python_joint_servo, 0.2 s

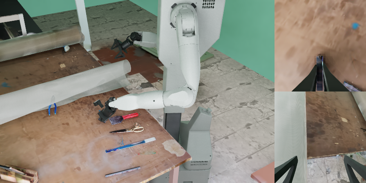R joints 25 -10 0 130 30 -46 26, 446 -243 208, 80 1 -60, 31 -86 40, 89. L joints -3 42 -18 -90 12 38 30, 519 320 14, 42 -32 -85, -62 -78 -1, 11. Torso joints -135. Base. Camera 336 1878 1297, -3 -82 -56, -100 3 0
right.servo_j([0.439, -0.181, -0.006, 2.263, 0.527, -0.807, 0.451])
right.gripper.move(0.089)
left.servo_j([-0.050, 0.729, -0.313, -1.577, 0.214, 0.662, 0.530])
left.gripper.move(0.011)
torso.move(-0.135)
base.move(0.000, 0.000, 0.000)

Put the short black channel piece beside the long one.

left.servo_j([-0.058, 0.731, -0.311, -1.589, 0.225, 0.663, 0.532])
left.gripper.move(0.003)
